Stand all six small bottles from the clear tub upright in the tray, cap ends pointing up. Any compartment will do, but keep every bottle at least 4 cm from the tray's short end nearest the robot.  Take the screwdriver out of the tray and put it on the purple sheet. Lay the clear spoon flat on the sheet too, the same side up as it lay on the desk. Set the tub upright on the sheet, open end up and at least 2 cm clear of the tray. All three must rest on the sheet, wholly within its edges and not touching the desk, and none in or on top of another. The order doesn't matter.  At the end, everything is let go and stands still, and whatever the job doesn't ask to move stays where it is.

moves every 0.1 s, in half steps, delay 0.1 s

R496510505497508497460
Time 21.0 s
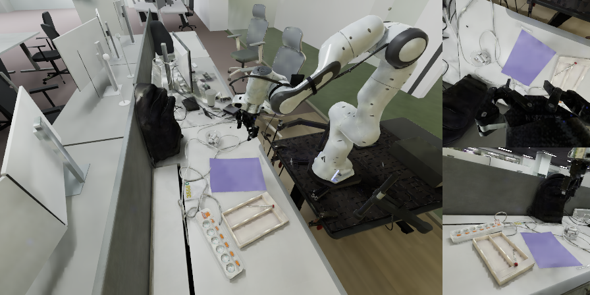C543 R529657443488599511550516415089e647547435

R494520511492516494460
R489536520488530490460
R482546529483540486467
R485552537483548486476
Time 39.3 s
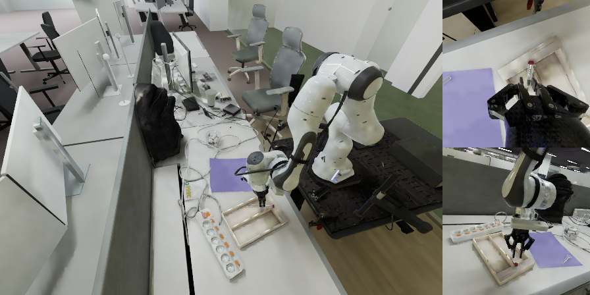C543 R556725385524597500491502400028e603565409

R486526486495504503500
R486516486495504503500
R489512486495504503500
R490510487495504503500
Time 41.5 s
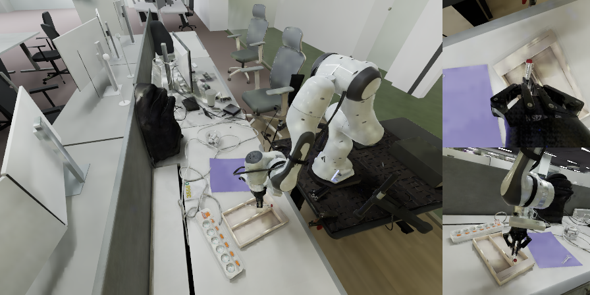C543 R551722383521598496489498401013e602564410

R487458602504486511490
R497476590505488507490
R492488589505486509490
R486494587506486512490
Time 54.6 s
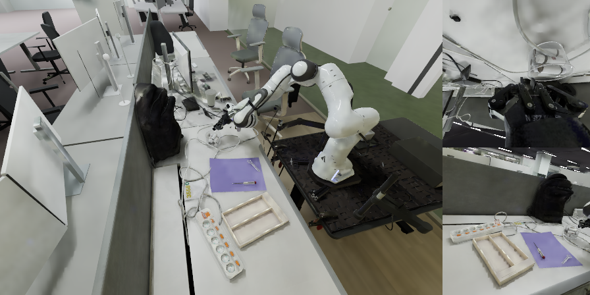C543 R486711528430570515479500402025e608599496

R493544499
R495536503
R495522503
R495512503
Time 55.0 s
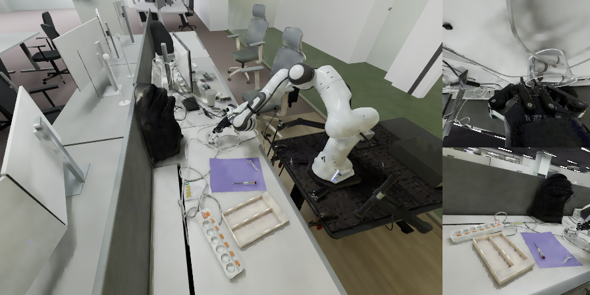C543 R486717527431570515479500402025e606604497

R495502503
R496498502
R497498500
hold
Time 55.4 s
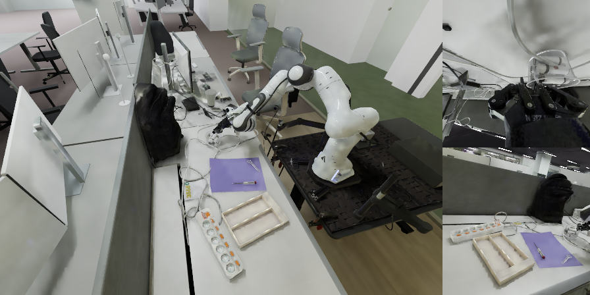C543 R486717527430570515479500402025e606605497

R498500499500500503475
R498500499500500503475
R498500499500500503477
R498500499499500502487
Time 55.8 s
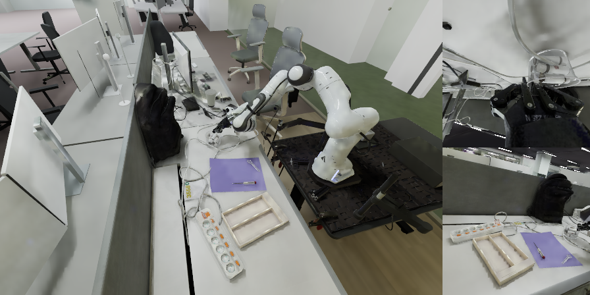C543 R486717527430570516479500402010e606605497

R498500499499500502494
R498500499499500502494
R498500499499500502494
hold
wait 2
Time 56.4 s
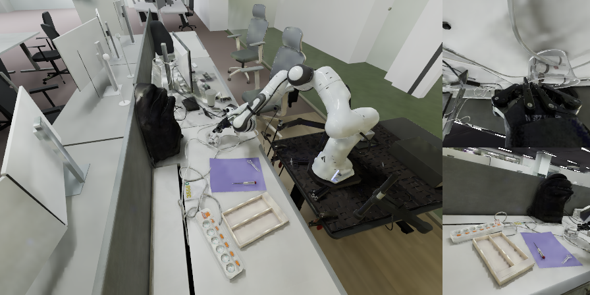C543 R486717527430569516479500402007e606605497

hold
R500482500
R500464500
R501436498
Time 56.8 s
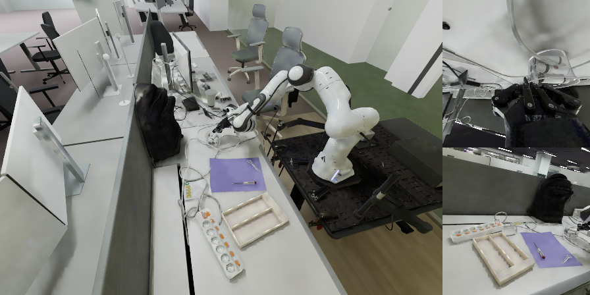C543 R485717527429569515479500402007e606605497

R503408500
R511386493501498496494
R521374481499498492494
R539398449497498485494
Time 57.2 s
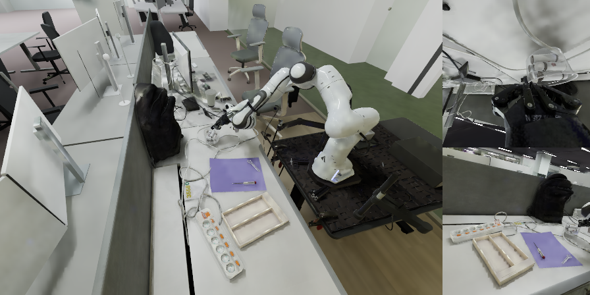C543 R483708528427567516479501402006e607601496

R552426423495498481495
R561452405495500478495
R565468398495500478495
R566476399498502477494
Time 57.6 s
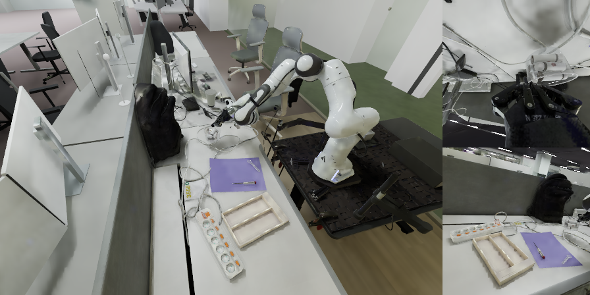C543 R485699518429570513483501401006e608589491

R567476408499502479495
R559474440501506483494
R558470444501506483494
R559470443503506484495
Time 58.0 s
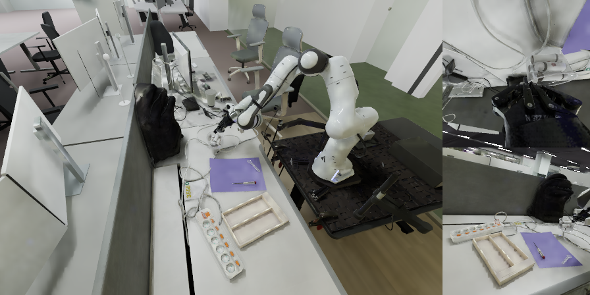C543 R489700504434574509487500401006e607582484

R563472432502506481495
R553472447503506484495
R554468443503508484495
R555466442503508484495
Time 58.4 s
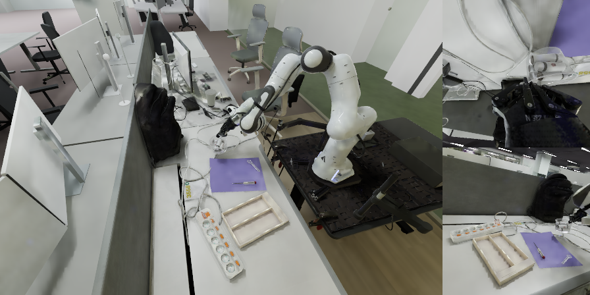C543 R494700492438578507489500401006e605575476

R560468433503506484495
R553468450503506487495
R553466447503506487495
R556468447503508484495
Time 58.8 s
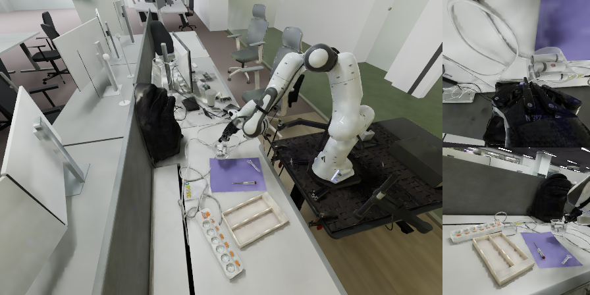C543 R498700480442581506491501400006e604570468

R557468436503506484495
R549466449501506486495
R550462445501506486495
R552464445501508486495
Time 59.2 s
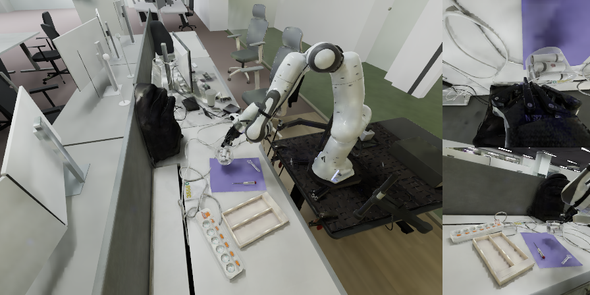C543 R502700469447585506493502400006e603566459

R557464436501508486495
R549462449500508490495
R547460445499506489495
R550460445499506489495
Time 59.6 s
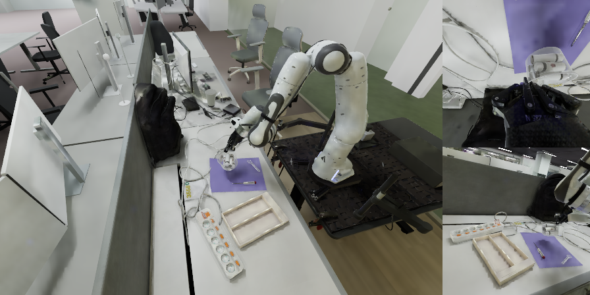C543 R507701458452588506495504400006e603563448

R552462436500508487495
R544460448499508492495
R543458437498508490495
R544458433495506491495
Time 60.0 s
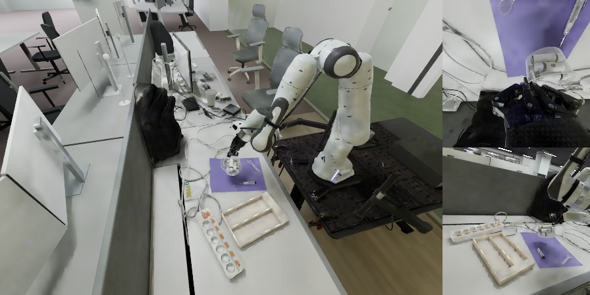C543 R512701449457590506497506400006e604560437

R548458425496506489495
R540456437493508492495
R542458429492508494495
R546460421491508492495
